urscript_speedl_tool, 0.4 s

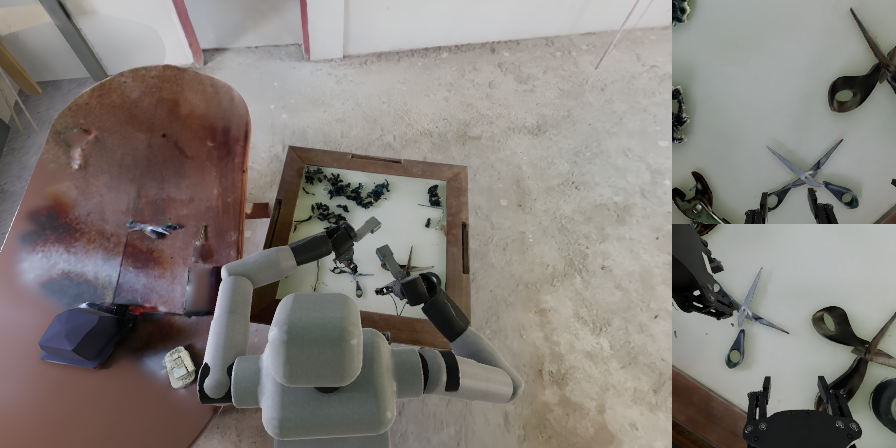R 182 1262 439, -16 93 34, 92 1 40, 59. L 43 1269 518, 7 100 6, 68 -1 -73, 50. Camera 1314, 0 88 48, 100 0 0

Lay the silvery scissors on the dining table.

speedl(in_tool([-0.011, 0.047, -0.010, 0.08, -0.04, -0.16]), a=5) # right
rq_move(0) # right
speedl(in_tool([0.011, 0.026, 0.000, 0.00, -0.10, -0.01]), a=5) # left
rq_move(1) # left
